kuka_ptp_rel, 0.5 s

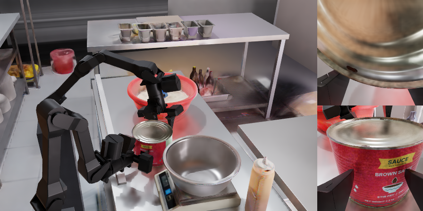R joints 25 101 16 69 -18 -5, 319 -95 78, 71 66 -25, 68 -73 -1, 61. L joints -30 134 120 -59 9 104, 444 18 79, 17 -27 -95, -68 66 -31, 60. Camera 142 -1009 802, 23 84 -50, 96 -26 0

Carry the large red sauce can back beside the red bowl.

R: PTP_REL {A1 -0.35, A2 -0.99, A3 -0.96, A4 -0.09, A5 -0.22, A6 -0.57}
R: GRIP(54.4)
L: PTP_REL {A1 -0.22, A2 -0.06, A3 -0.20, A4 0.14, A5 -0.31, A6 -0.35}
L: GRIP(54.6)
